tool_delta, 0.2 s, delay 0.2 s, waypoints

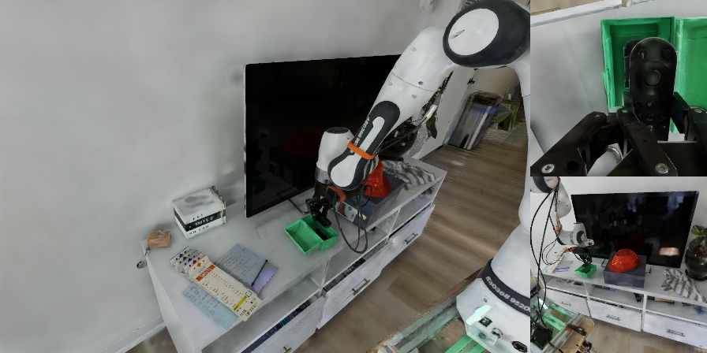R 236 623 739, 0 100 0, -89 0 -45, 38. Camera 731, 3 53 85, 100 -5 0

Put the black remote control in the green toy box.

R506495488500500497462
